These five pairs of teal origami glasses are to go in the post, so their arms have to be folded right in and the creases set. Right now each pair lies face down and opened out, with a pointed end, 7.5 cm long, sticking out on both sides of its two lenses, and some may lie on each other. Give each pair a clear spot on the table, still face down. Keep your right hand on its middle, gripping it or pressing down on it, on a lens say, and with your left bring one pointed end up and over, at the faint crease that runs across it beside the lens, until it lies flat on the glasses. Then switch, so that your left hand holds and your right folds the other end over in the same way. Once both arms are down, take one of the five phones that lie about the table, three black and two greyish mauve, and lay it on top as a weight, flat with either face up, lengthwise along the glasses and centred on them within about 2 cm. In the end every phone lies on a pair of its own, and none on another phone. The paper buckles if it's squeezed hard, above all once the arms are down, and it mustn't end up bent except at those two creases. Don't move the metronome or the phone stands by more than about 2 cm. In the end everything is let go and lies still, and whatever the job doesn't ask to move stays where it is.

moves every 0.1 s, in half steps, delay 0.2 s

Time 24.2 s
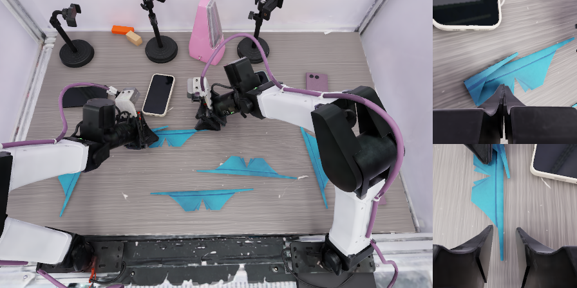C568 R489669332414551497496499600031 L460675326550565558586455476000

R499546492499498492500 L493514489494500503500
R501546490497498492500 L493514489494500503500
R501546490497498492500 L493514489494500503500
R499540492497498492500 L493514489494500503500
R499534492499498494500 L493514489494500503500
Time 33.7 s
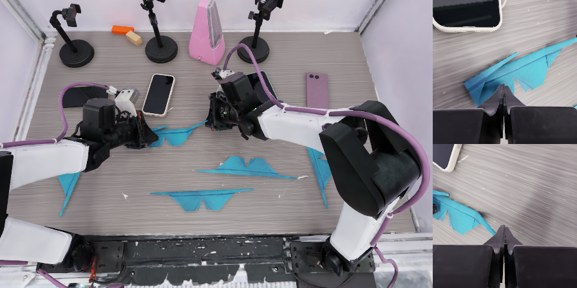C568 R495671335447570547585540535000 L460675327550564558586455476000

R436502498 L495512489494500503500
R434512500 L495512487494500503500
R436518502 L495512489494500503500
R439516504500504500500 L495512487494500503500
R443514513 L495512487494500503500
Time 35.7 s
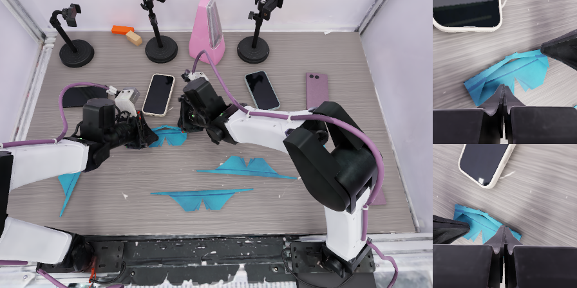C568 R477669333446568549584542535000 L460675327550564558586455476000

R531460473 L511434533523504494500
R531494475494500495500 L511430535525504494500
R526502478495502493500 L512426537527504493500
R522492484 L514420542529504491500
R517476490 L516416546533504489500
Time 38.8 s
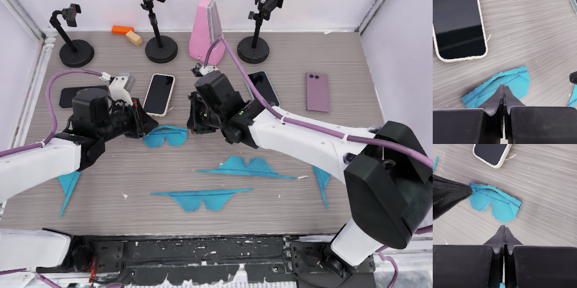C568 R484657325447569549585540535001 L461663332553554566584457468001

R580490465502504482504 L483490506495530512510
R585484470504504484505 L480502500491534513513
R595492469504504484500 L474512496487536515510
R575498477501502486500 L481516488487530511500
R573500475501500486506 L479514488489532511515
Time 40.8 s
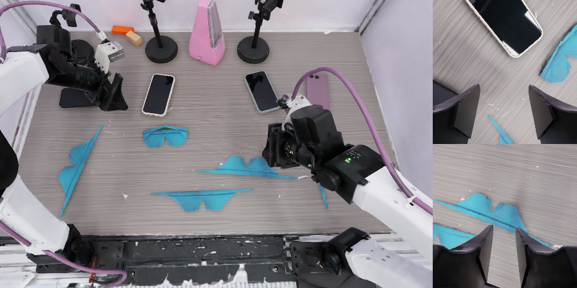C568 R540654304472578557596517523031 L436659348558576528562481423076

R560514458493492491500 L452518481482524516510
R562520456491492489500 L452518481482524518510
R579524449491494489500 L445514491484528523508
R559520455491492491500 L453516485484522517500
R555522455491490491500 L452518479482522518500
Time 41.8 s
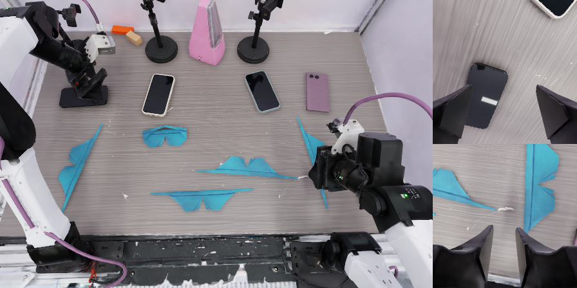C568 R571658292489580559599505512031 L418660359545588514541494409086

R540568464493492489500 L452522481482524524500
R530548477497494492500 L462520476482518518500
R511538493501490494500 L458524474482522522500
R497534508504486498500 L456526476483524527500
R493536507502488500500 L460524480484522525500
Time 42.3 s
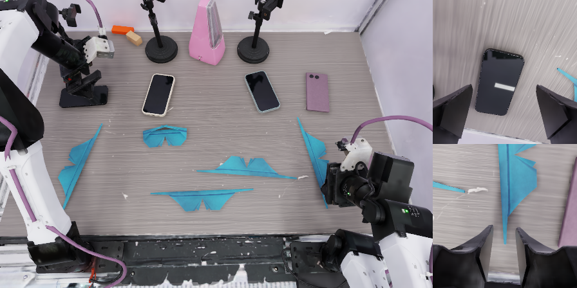C568 R578667286495582556599498511031 L412662361535594508530497405086

R491522507502490502500 L464530478483524527500
R491506511504492502500 L470532477483524527500
R493500511504492502500 L474530475485524527500
R491500507502492502500 L482524476486516521500
R491502505502492502500 L492530475486514517500
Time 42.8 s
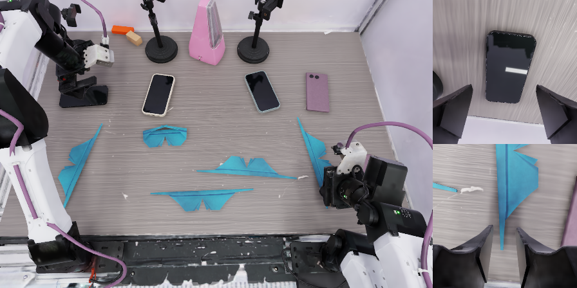C568 R578672286495582557599497513031 L405665362520598504518501402086

R490502503500492504500 L501534472485510513500
R490504503500494504500 L503540470485510511500
R492504501500494504500 L502534474487510509500
R494502501 L502532476487510509500
L504522476489506507500
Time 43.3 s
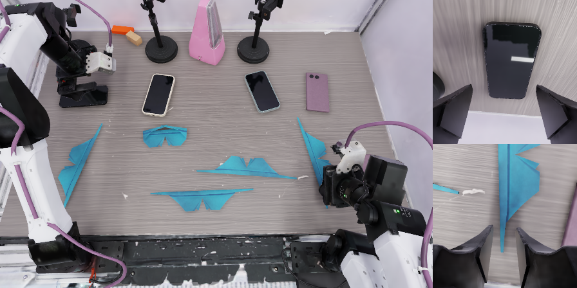C568 R578672287493582557599498515031 L403669362513599503512501401086

L506518474487504505500
L509516473488504503500
L507510473488504503500
L507510473488502503500
L509510471486502501500
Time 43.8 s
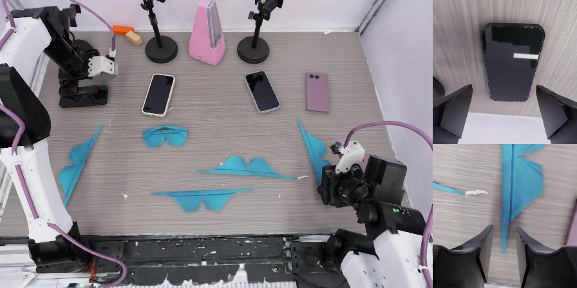C568 R577672287491582557599498517031 L402670362511599503510502401086

L509508473488502501500
L506504476490502501500
L502502482492500499500
L499498488
L498496496
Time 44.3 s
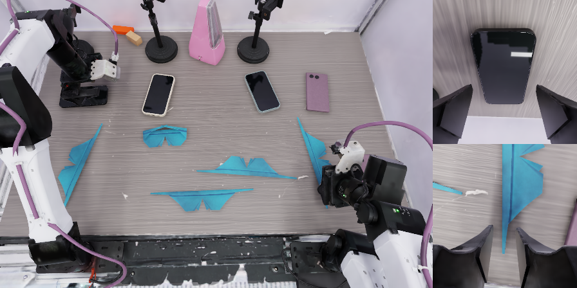C568 R577672287491582557599498517031 L403672359510599498509497400086

L498496502
L498496504
L498496504
L498496504
L498496504
L500496504
L500496504
L500496504
L500496504
L499508508504500498500
L499516512504500496500
L497524514505500494500
L497528512503500492500
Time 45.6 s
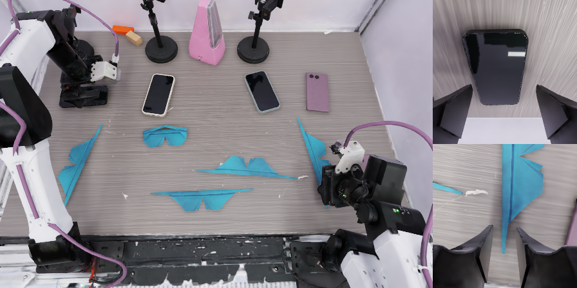C568 R577672287491582557599498517031 L404672359510599497509496400086

L497534510501500492500
L497538508501498492500
L499540508499500492500
L502546504497500494500
L500552498493500493500
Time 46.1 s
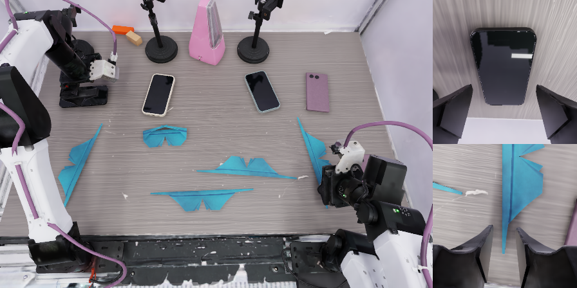C568 R577672287491582557599498517031 L403672361512599500509499400086

L500546498494498495500
L500540498496498496500
L500532500
L500532498496498496500
L501532494494498495500
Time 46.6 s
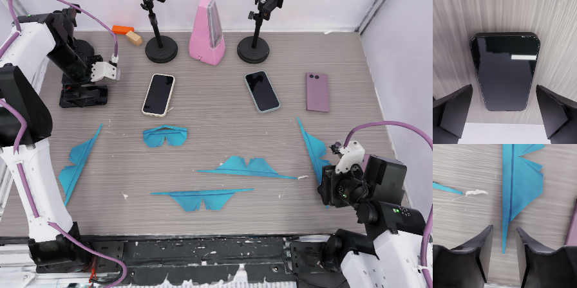C568 R577672287491582557599498517031 L403675361512599500508499400086

L501532494494498495500
L501530494494498495500
L501524494
L501514494
L502504496
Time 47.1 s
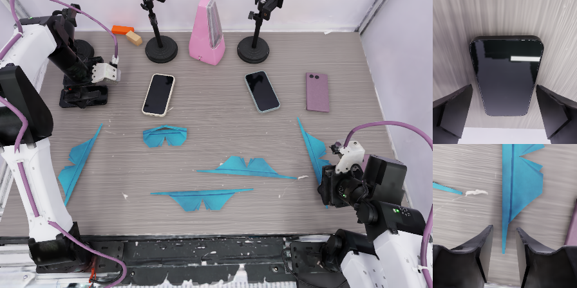C568 R577672287491582557599498517031 L403678361514599498509497400086

L502504498
L502504498
L502504498
L502504498
L502504498
L502504498
L502504498
L502504498
L502504498
L502504496498500500474
L502506496498500500474
L503506492496500500482
L501506494496500500490
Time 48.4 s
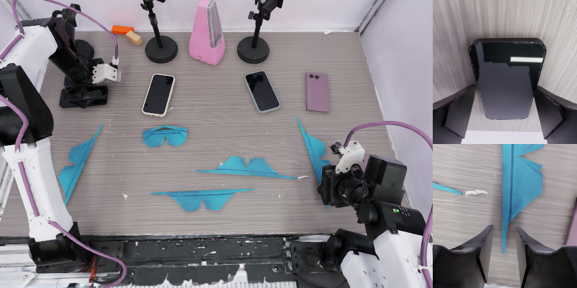C568 R577672287492582557599498517031 L403679361514599499509497400071

L500470498504500500490
L500434504512500501490
L525426490510500503490
L550418477508500503490
L550418477508500503490
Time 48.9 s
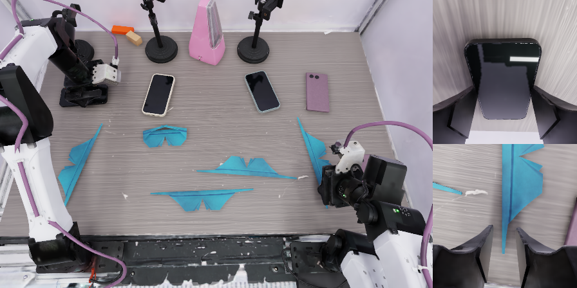C568 R577672287492582557599498517031 L403678361514599499509498400071

L566420482510502505490
L574424485514502505490
L576430479514500505490
L580430480516498506490
L582430486517498508490
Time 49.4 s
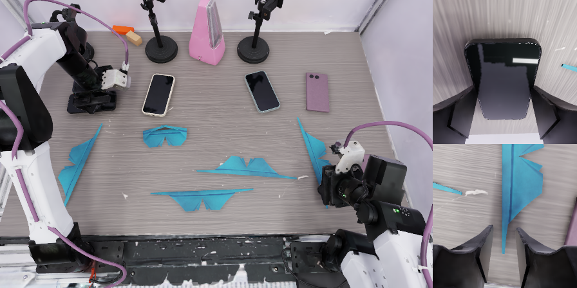C568 R577672287492582557599498517031 L415677351515599493507492401071

L577432489519496508490
L578436485517496508490
L578438483517496508490
L572440485517496508490
L574440483517496508490
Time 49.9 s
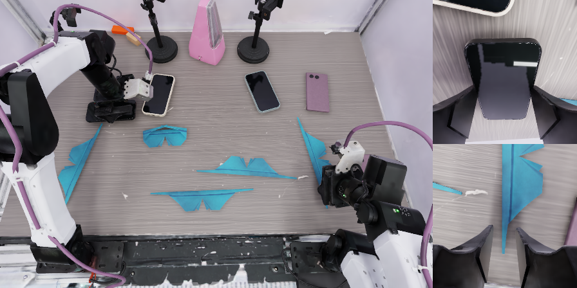C568 R577672287492582557599498517031 L431675344514599492506491401071

L574442483517496508490
L572442483517496508490
L574444483517494508490
L574444483517494508490
L572446483518494506490
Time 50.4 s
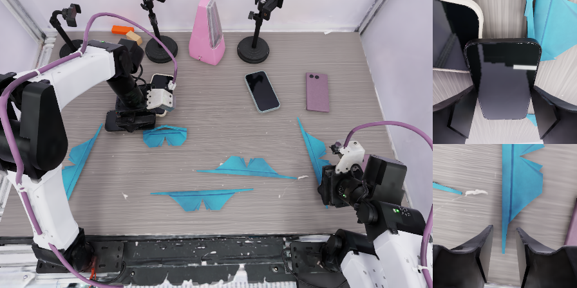C568 R577672287492582557599498517031 L447675336513599491505490401071

L568446484518494506490
L557446487518494506490
L549448495518494506490
L538448500518496506490
L530448503518496504490
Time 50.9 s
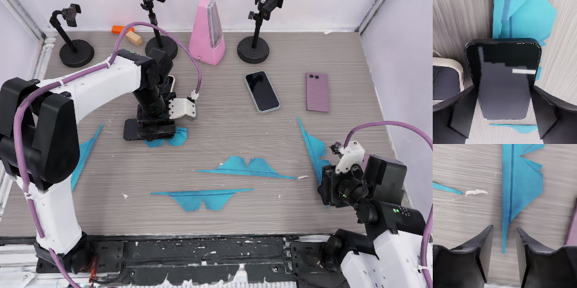C568 R577672287492582557599498517031 L461674329511599490506489401071

L521448508518496504490
L517450510518498504490
L517452512518498504490
L519454512518500504490
L519456512518500504490
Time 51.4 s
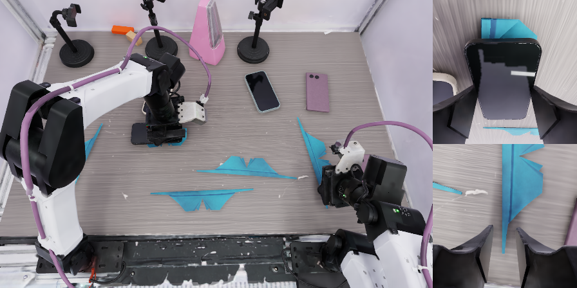C568 R577672287492582557599498517031 L465674326510599490508489401071

L519458512518500504490
L517458514518500504490
L511458515518500504490
L506458517518500504490
L504458518518500504490
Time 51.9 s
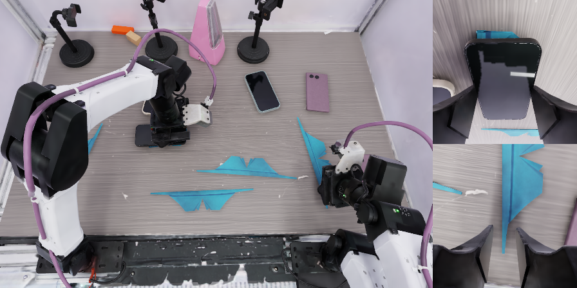C568 R577672287492582557599498517031 L468674325510599490507490401071

L502458518516500502490
L502458518516500502490
L502458516516500504490
L502458516516500502490
L505462515514500499490
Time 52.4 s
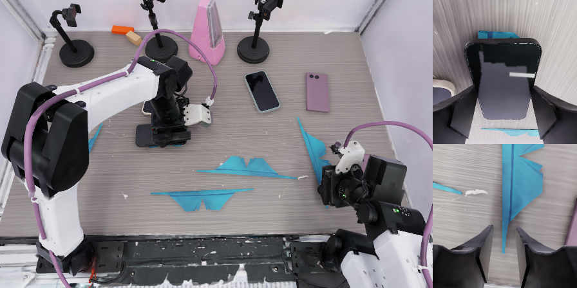C568 R577672287492582557599498517031 L468674326509599492508491401071

L503472512508500499490
L501488508
L500502504
L502504502
L500506502
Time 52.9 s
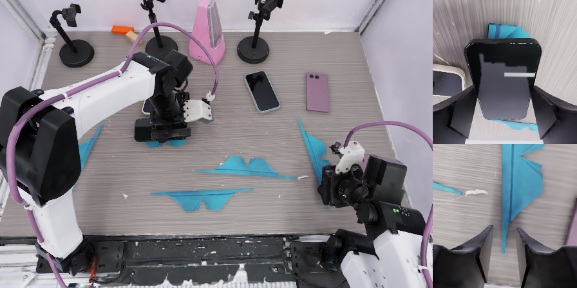C568 R577672287492582557599498517031 L469669327509600498508498400071

L500506502
L500508500
L498510498
L498510498
L498510498
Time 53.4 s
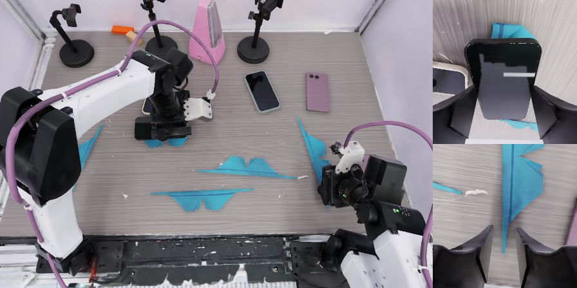C568 R577672287492582557599498517031 L469668328509600499508498400071

L498510498
L500506498
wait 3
R502506500496500498500 L500514500500500504490
R502512502494500497500 L500526500499500510490
R504520500488500495500 L498536500499500512490
R504524500486500495500 L500540502501500514490
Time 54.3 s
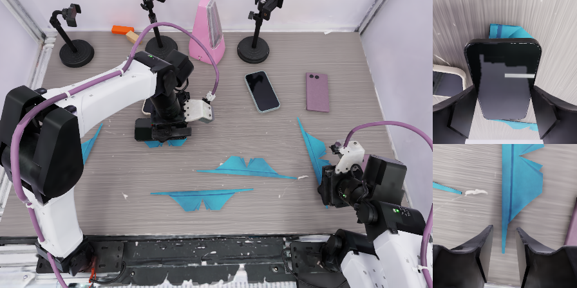C568 R577673286492583556598498517031 L469670327508600497508496400071

R504522502488502497500 L504530504503500512490
R504516502492504499500 L503522506505500511490
R504512502494504499500 L503512506505500507516
R502510502496504500500 L503504508508500505516
R502506504498502500474 L503506508506500505514
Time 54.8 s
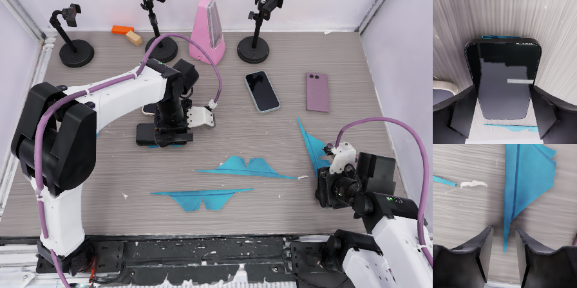C568 R577677284492588546598499519031 L468676326502600494508494400072

R502506500498502502474 L503506506506500503500
R500506498496502502482 L507476507510500499500
R496506496 L509446511517500494500
R496506496 L509444509515500493500
R500488504510502501500 L513430509516502483500
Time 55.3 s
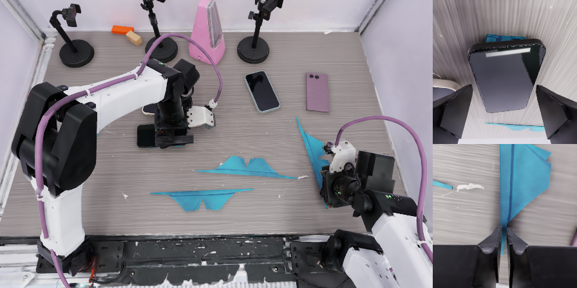C568 R578677285493588547598498518008 L468676327501600496508496400086

R501468514522502498500 L518424506513506473500
R501440512520502498500 L528434505509510467484
R499418510514502499500 L538444502504514460484
R498420502 L538462500502514462489
R495408508498494504500 L552472499500514458487
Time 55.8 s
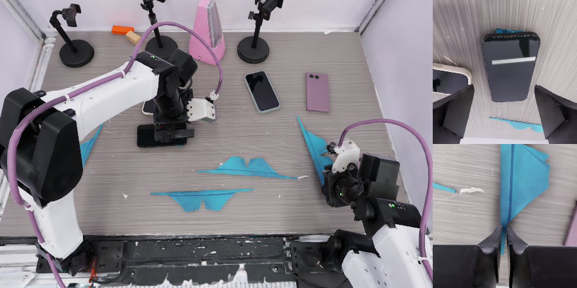C568 R578671287495583556598494518008 L472666328512599502506501400071

R491404509498486504500 L568472502501516452488
R491424505496484504500 L562472502502514458491
R485438515496472504500 L574472503503516452487
R478454520496460504500 L588472504503516448488
R471460535496450504500 L604472506502518442478
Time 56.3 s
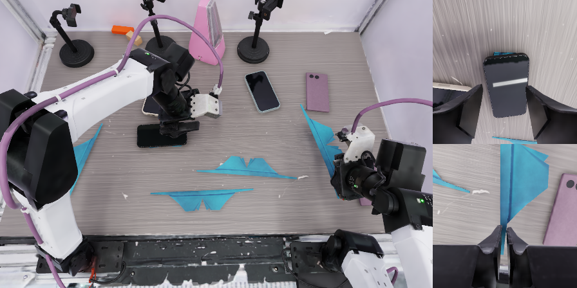C568 R577657288492584554597494523008 L480665328531595497500497400055

R465462551500444502500 L614474505502520440486
R472468544506456503500 L588480504501516452490
R467472549508454503500 L592488503499518452500
R464476557510452503500 L598496501495518449500
R457470576510446503500 L604508500493520443500
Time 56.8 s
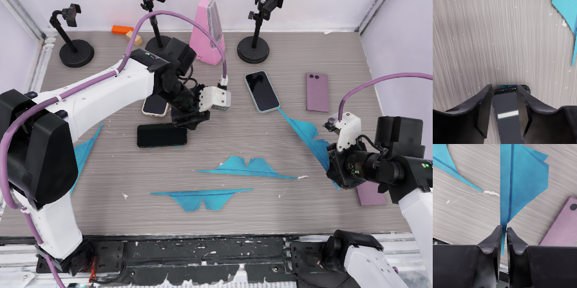C568 R574656292479588542588499547008 L494661330555584496494499400033

R451472588512442505500 L606510500494520439500
R453476590512442505500 L593516499492520437500
R453476588514442505500 L577526493490520437500
R454472586515440507500 L553540487489518449500
R452478584513440507500 L533546487490514459500
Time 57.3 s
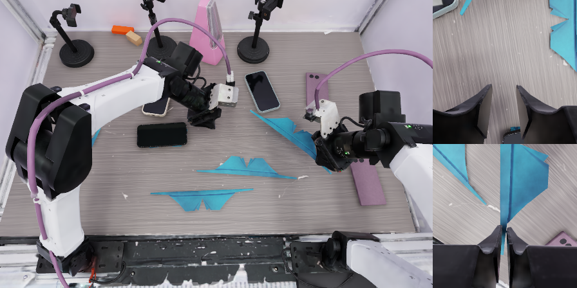C568 R567656303467589530569502572008 L509665331575565487485499401033

R455492574511438507500 L519524492495510469500
R458504562507438507500 L510506497498506478500
R463516547505438507500 L506494497498504484500
R466526537505438507500 L505494492497504488500
R473546526505454509500 L501498490495504489500
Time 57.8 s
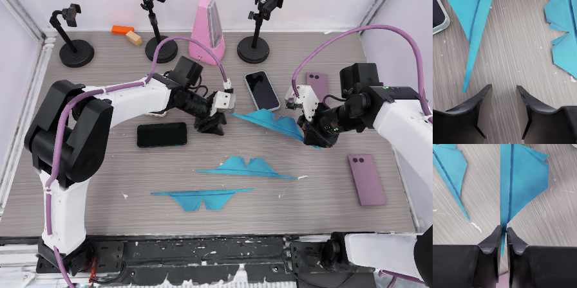C568 R561658316458589518541501591008 L513671330583554482480499402033

R474560516505466511500 L501498490497504490500
R473566505503474510500 L500498496499502492500
R474566496501482512500 L500498500501502494500
R476562494501486512500 L502496504
R477546492499488508500 L501496508
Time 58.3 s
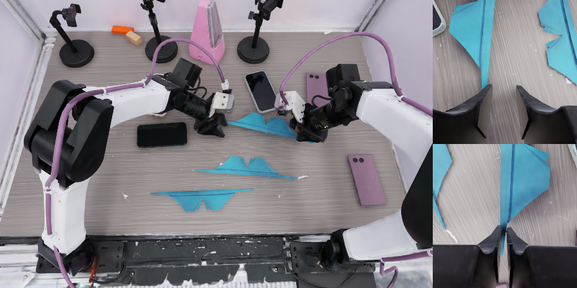C568 R561670321456589514526498597008 L513671328584550479479496402033

R477536492497488506500 L501498508
R478520494497490506524
R484510500499494506524
R490504501499496506520 L498504496
R490504499499496506500 L498504496
